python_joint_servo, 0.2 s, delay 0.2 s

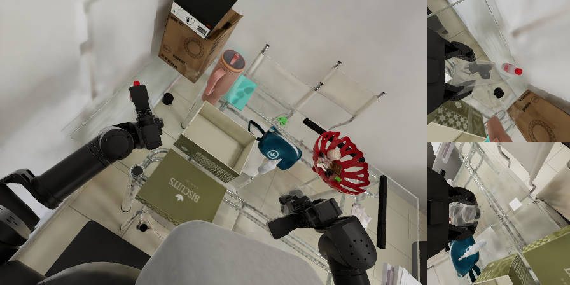R joints -40 -57 46 -106 47 -16 84, 485 -314 141, 31 -17 -94, 58 81 4, 46. L joints -8 19 -11 -104 81 21 76, 502 271 61, 50 26 -82, 72 -66 23, 54. Camera 100 100 853, 53 -8 -84, 45 -82 36
right.servo_j([-0.705, -0.987, 0.802, -1.845, 0.825, -0.273, 1.471])
right.gripper.move(0.046)
left.servo_j([-0.134, 0.323, -0.193, -1.820, 1.413, 0.371, 1.332])
left.gripper.move(0.054)

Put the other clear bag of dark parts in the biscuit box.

right.servo_j([-0.862, -0.801, 0.874, -1.822, 0.890, -0.418, 1.506])
right.gripper.move(0.000)
left.servo_j([-0.372, 0.436, -0.249, -1.756, 1.605, 0.704, 1.338])
left.gripper.move(0.014)
